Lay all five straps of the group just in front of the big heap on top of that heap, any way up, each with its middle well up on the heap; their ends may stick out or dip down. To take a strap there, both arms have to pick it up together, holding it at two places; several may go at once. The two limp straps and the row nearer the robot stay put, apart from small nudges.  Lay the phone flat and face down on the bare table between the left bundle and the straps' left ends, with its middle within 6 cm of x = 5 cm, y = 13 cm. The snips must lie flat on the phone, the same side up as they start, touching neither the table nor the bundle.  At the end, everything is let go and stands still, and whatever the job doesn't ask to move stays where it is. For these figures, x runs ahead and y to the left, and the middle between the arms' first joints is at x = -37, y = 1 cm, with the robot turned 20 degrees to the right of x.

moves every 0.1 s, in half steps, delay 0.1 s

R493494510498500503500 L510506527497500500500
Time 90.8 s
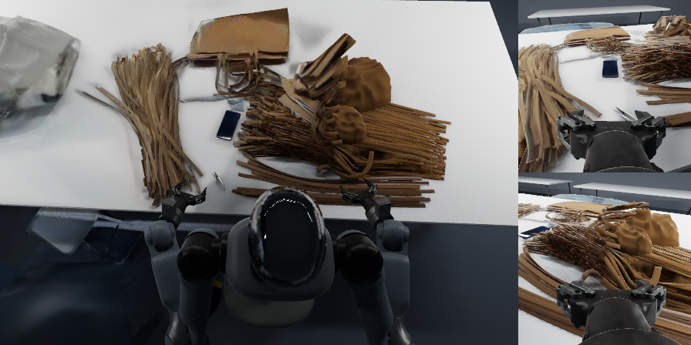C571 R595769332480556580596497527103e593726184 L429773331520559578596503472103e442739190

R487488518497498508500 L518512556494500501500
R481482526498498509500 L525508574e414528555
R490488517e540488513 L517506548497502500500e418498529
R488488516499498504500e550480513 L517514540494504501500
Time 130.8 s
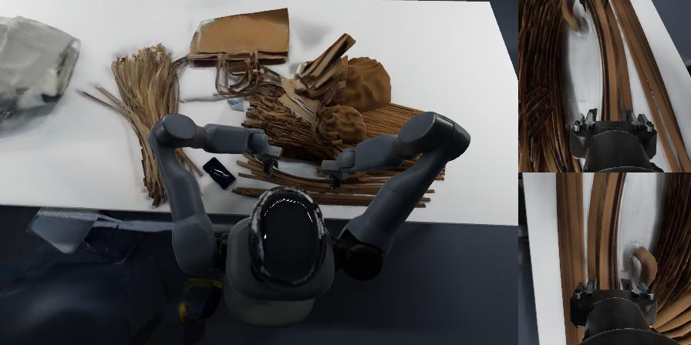C571 R582804338499600500510500599049e607643319 L517804352529595489465500406049e432672337

R500498500500500500479 L500498500500500500479
R500500500500500500485 L500500500500500500485
R500500500500500500476 L500500500500500500476
R500500500500500500478 L500500500500500500480
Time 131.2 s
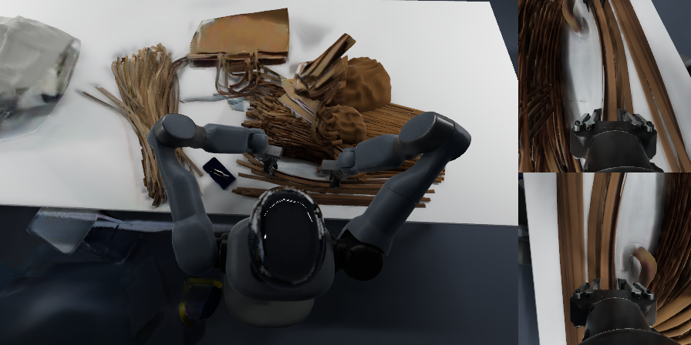C571 R582804338499600500510500599034e607643319 L517803352528595489465500406032e432672337

R500500500500500500467 L498500499500500500470
R498502499500500500467 L498500499500500500470
R498500499500502500467 L498500499500500500470
R498496499 L500498500
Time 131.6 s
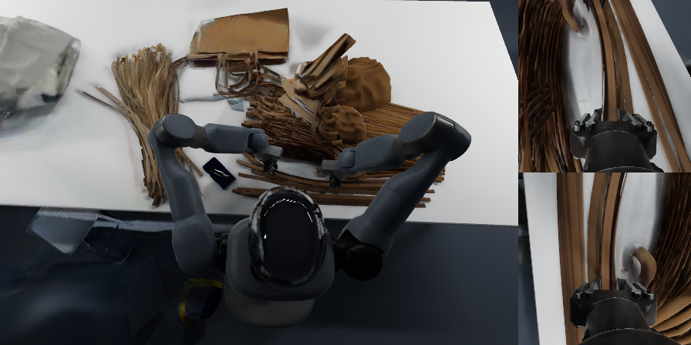C571 R582804338499600500510500600033e607643318 L517803352528595489465500406031e432671337

R500492500 L498492499
R500490500 L498488499
R500488500500500500470 L498486499
R499486502500500500473 L498488499
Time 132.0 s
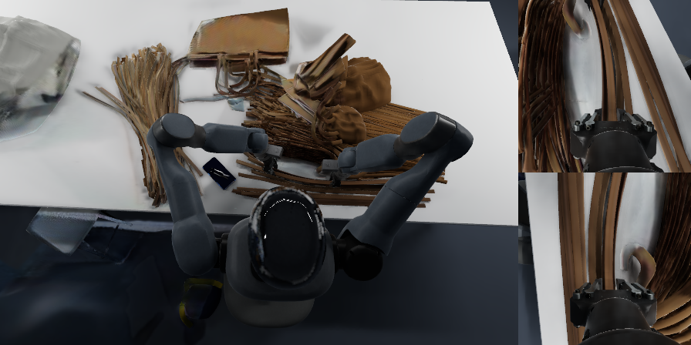C571 R582802337499600500510500599027e607642318 L517802352528595489464500407029e431671337

R488488503500500500475 L489490502498498499473
R479492504500500500475 L479490504498498499478
R461494506500500500475 L464492505500500500479
R451496506 L452494504500500500479
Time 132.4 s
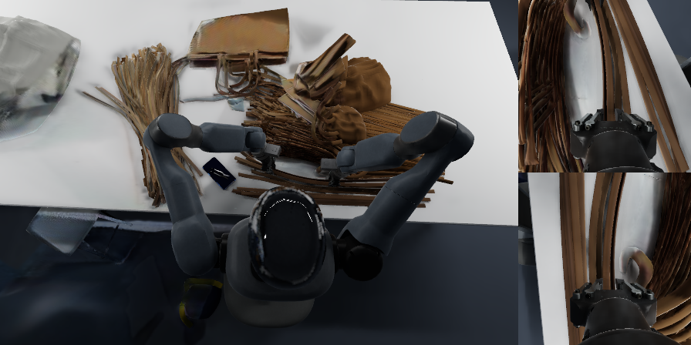C571 R578800338499600500511500599025e605641318 L514800353529595489465500406023e428669335

R439498505 L440496503
R438498503 L437496501
R459498502 L460496500
R466498499 L467496498e468502483
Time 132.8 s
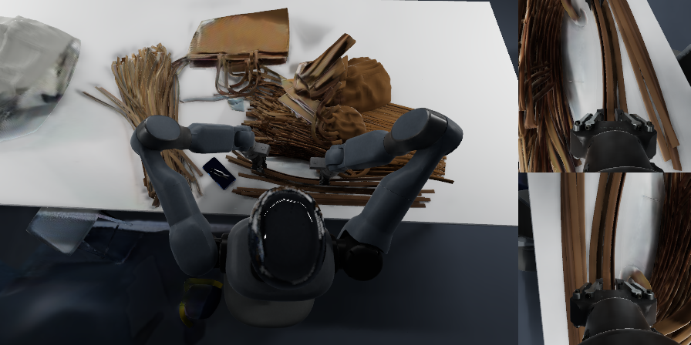C571 R568800339499600500510500599025e601641321 L503799353529595489465499406023e421667332

R466496499 L467494498e466502482
R463496500 L465494497
R471494498 L472492497
R477492498e468486506 L477490498
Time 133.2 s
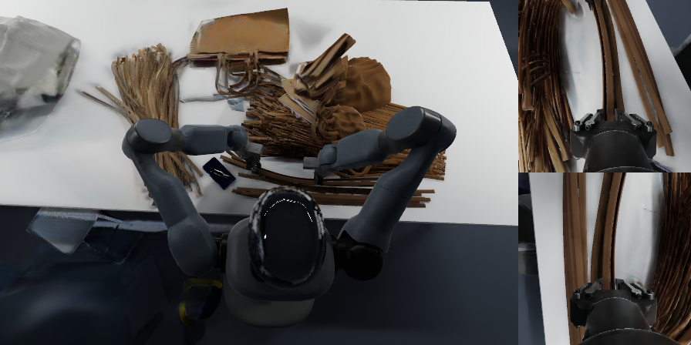C571 R562799338499600500510500599025e598641323 L497799353528595489465499406022e416667329

R483492500e466484505 L484490498
R487492500 L487490500
R492496501 L493494500
R493488500 L493486500
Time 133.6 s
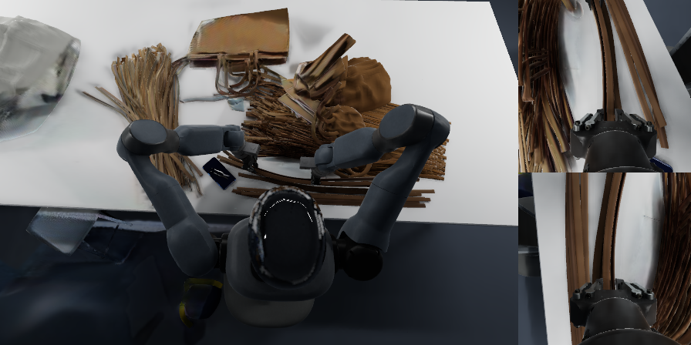C571 R559798338499600500510500599025e594639323 L494797353528595489465499406022e414665327

R493480500 L493480500
R494484501 L494484501
R497494500e488492499 L497494500
Re489496502
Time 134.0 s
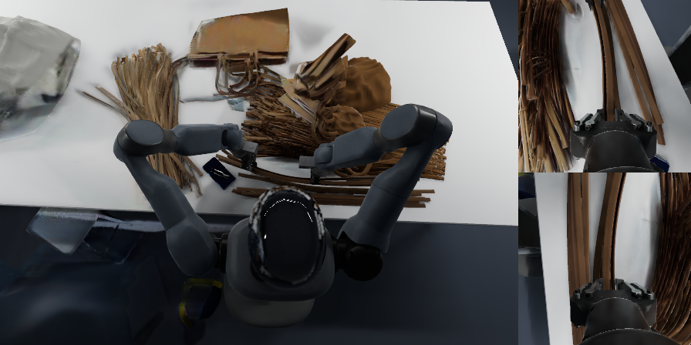C571 R558795338499600500510500599025e594637322 L493795353528595489465499406022e413664326

hold
hold
hold
R504464511 L504464508
R508428519 L510428517
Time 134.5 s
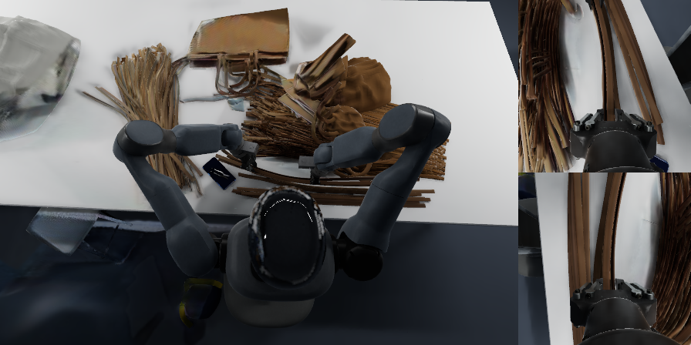C571 R558794338499600499510501599024e593636321 L493794352529595488465499406022e412663326

R513410532 L514410528
R514410531502498497490 L514412525e486474479
R518418536 L517422530501498498490e490486487
R522426544 L523430540
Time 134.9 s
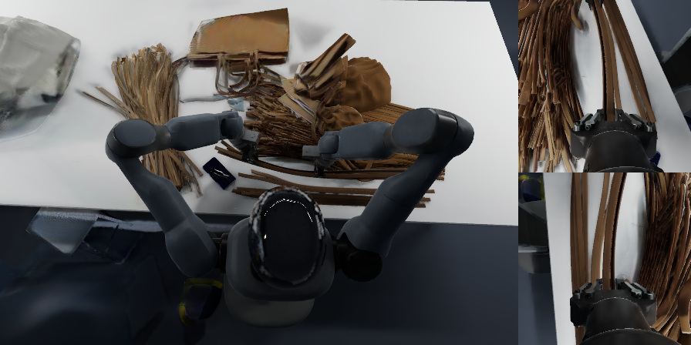C571 R561775343500600499509501600024e594624311 L496775357529595488465499406022e412656323

R529442554 L527444548502498497490
R532452561501498498490 L531456553502496497490
R523468547 L521474538
R525476554502498497490 L522482544
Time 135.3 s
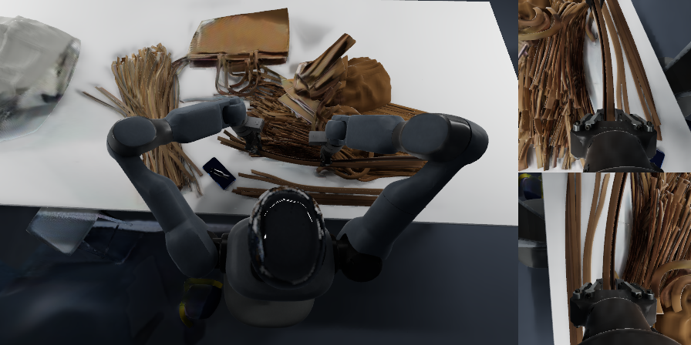C571 R565767351501600499508501600024e594619306 L500767364531595489467500406022e414654324

R531480558 L530486550500496497490
R533482559502498497490 L530490550e523520522
R530486560 L527492550e523524522
R533486567502498497490 L531494555500496497490
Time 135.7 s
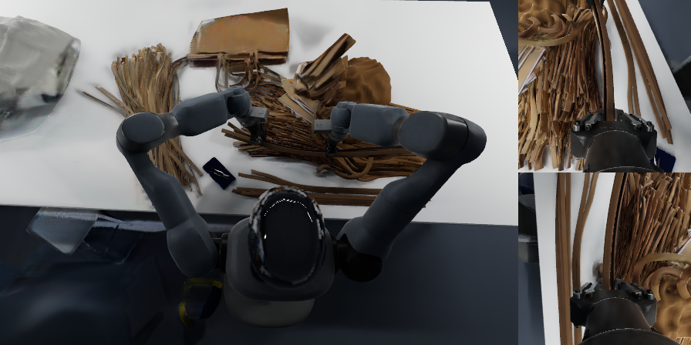C571 R570763360502600499506501600024e593619306 L505764373532594490468500405022e419655327

R531488563e510520517 L528494553
R527490565502498497490e512524521 L525498554500496497490
R526492569500498497490 L523500560
R522494564 L519500554500496497490
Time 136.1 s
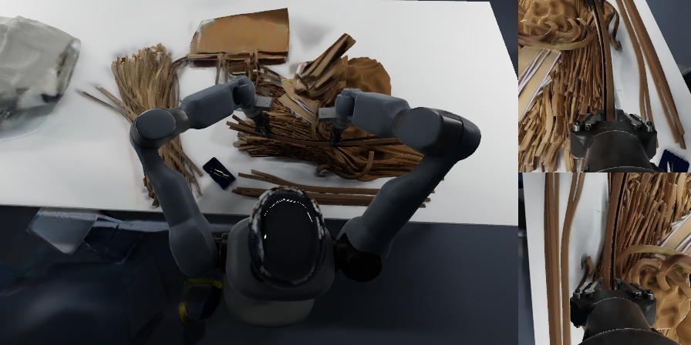C571 R576761372504600499504501600024e593623310 L510763383534594490470501405022e425659332

R519496569502498497490 L517502558
R519498574 L516506562500496497490
R517498568502498497490e503534530 L514506555e530536520
R514500568e504540531 L511508556500496497490e528542519
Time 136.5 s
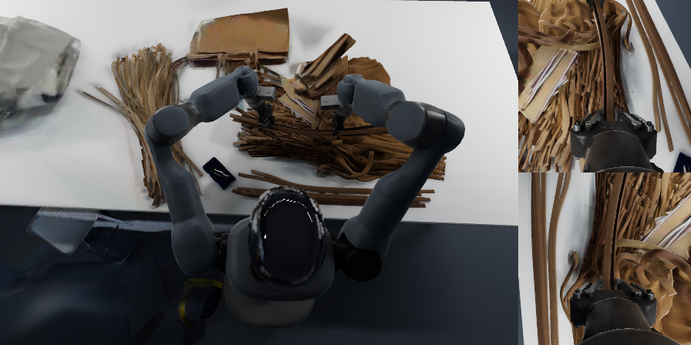C571 R580760386506600499502501600024e591629317 L514763396536593491472501404022e434664336

R513502572501498498490 L512512561500496497490
R511502568 L510512557
R509504562502498497490 L506512549500496500490
R509510552 L506516542498496499490
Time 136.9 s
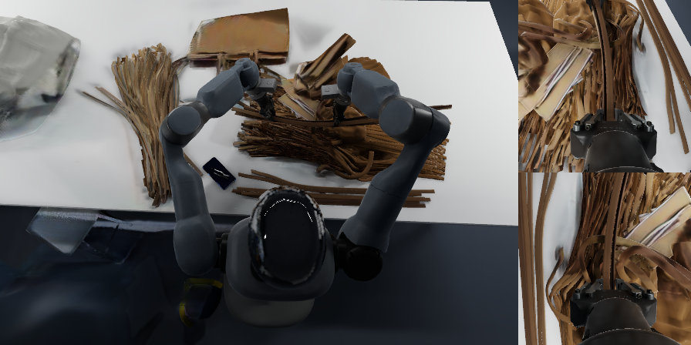C571 R582761396507600499501501600024e590635322 L516765405537592491473501404022e440670339

R509512544e506538522 L505518536
R507508535e511532516 L504514528
R504510525 L503514520e514526505
R504512518 L502516514e508524503
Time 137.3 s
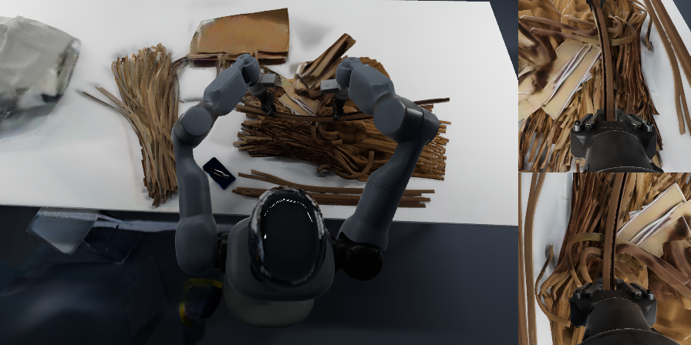C571 R582763403508600499500501600024e590642327 L517768411538592491474501403022e447675341

R504512515 L502518507
R503510512 L502514507
R503508512 L502514507
R503510512e512518504 L502514507
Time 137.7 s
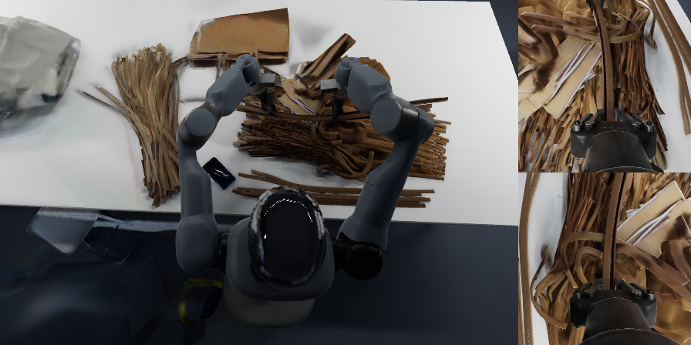C571 R583765405508600499500501600024e589644328 L517770413538592491474501403022e449679342

R502510511e514520505 L501514506
R501508508 L501512506
R502504507 L502508501
R502500504 L502504501
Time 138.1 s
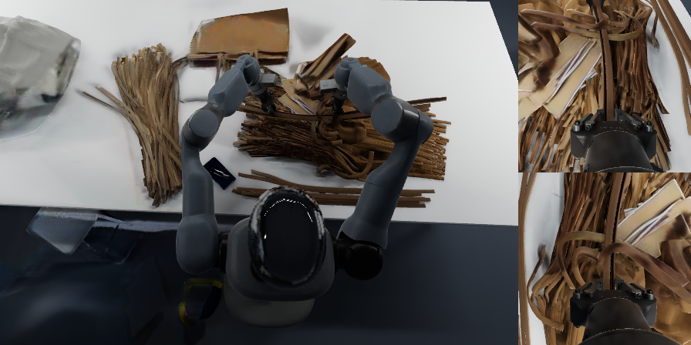C571 R583767406508600499500501600024e591647329 L517772414538592491474501403022e451681342

hold
hold
L501504498
L501504498
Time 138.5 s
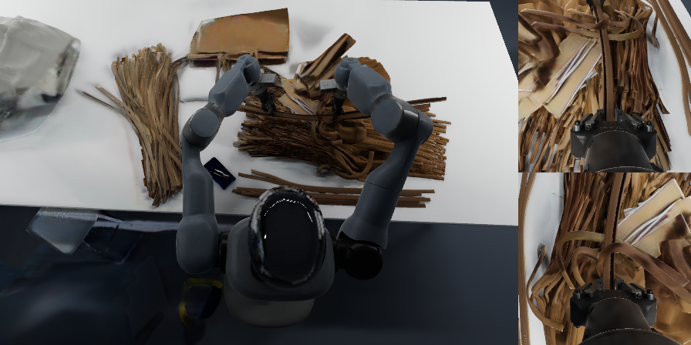C571 R583767406508600499500501600024e591647329 L517772415538592491475501403022e451681342

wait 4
R500502503 L500504497
R500506503 L500508497
R500508500 L500510497
R500508500 L498510499
R500508500 L500510500
R500510500 L500510500
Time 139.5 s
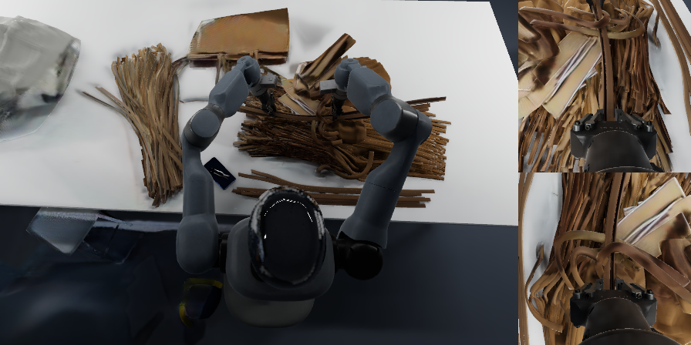C571 R583769406508600499500501600024e591648329 L518774414538592491475501403022e452682342

R500510500 L498510499
R500510500e512512501 L498510499
R500500500 L500500500
R500500500 L500500500
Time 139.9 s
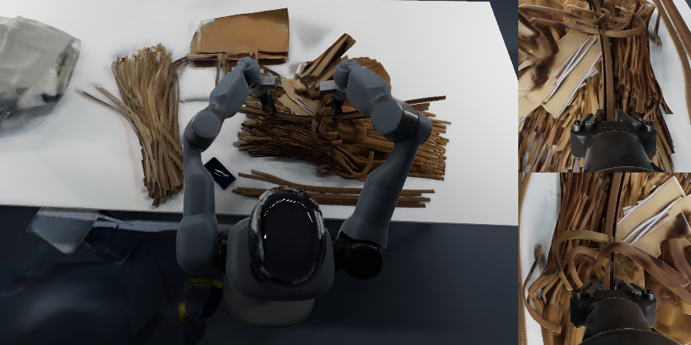C571 R583769407508600500500500600024e591649330 L518775415538592491475501403022e452683342

hold
hold
hold
hold
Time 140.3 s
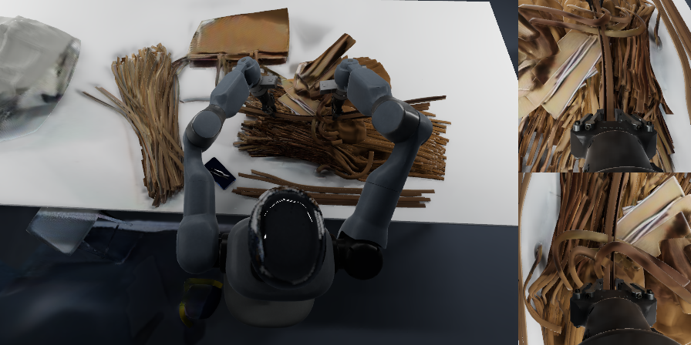C571 R583769407508600500501500600024e592650330 L518775415538592491475501403022e452683342

R498502499500500500514 L498500499500500500514
R500502500500500500505 L498500499500500500507
R501500498500500500513 L500500500500500500515
R499502494500500500508 L499496504501498498509
R498498496500498500514 L499492504501498498515
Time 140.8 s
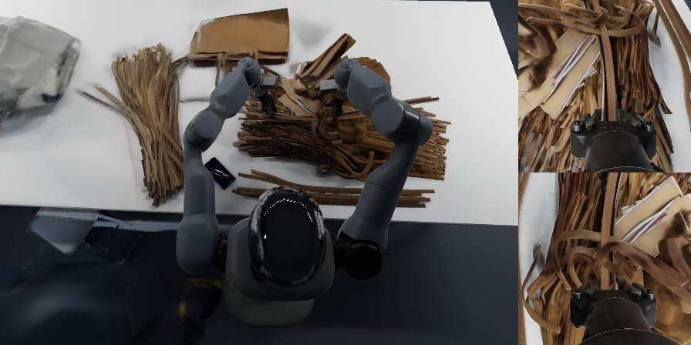C571 R583769407508600500501500600034e592649330 L518775414537592491474501403034e452683342

R500492497498500499510 L500490503500500500510
R500474500500500500507 L504472501500500500506
R500460503 L505456504
R498438499 L501436498
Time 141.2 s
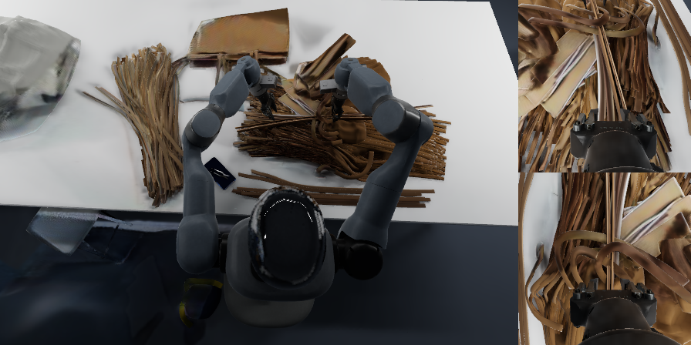C571 R583765407508600500500500600046e592647328 L517771414537592491475500403046e451680342

R498428493 L496426495
R496420479e522456467 L484418481
R495420466e528452459 L477416470e430450483
R488426456 L467424461e421454476
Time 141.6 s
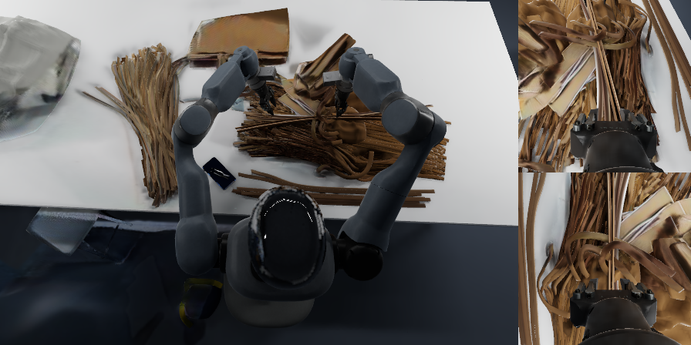C571 R584753404508600500501500600046e594640323 L514758412537592491476500403046e445672340

R486432452 L470430453
R491448458 L475446459
R494460468 L484456468
R499480482 L496478482
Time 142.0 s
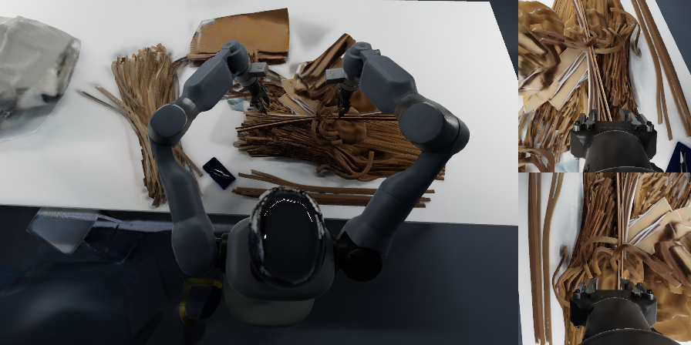C571 R581739395508600500500500600046e598631315 L507745404537592491475501403046e432664336

R499492494 L500490493
L504496498
L504498498
L503496500
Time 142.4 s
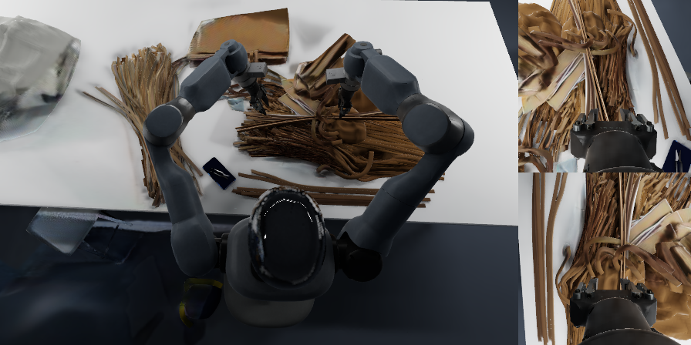C571 R581738395508600500500500600046e599629314 L507744403537592491475501403046e430663335

L503496500
hold
hold
hold
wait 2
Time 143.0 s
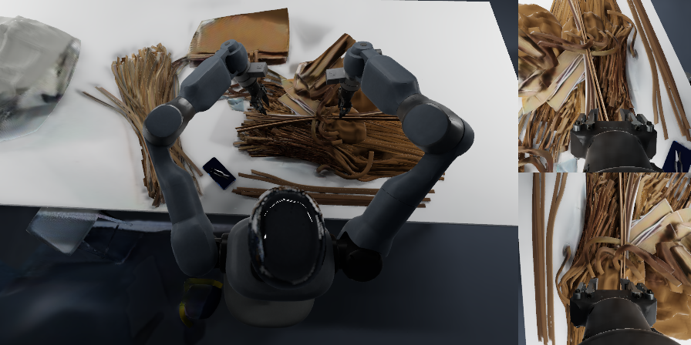C571 R581738395508600500500500600046e599629314 L507744403538592491475501403046e430663335

hold
hold
hold
hold
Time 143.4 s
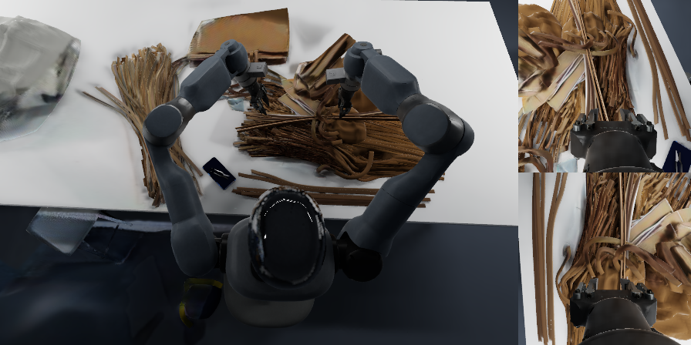C571 R581738395508600500500500600046e599629314 L507744403538592491475501403046e430663335

hold
hold
hold
hold
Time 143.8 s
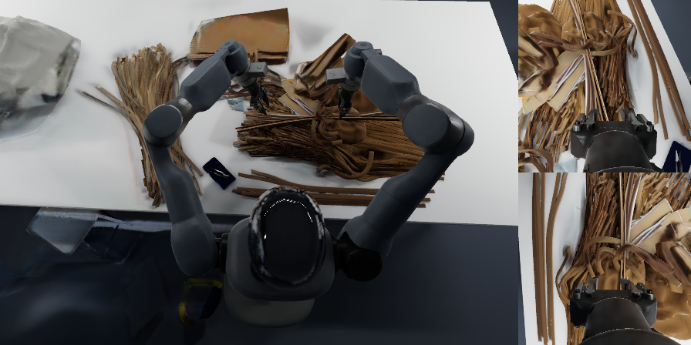C571 R581738395508600500500500600046e599629314 L507744403538592491475501403046e430663335

done
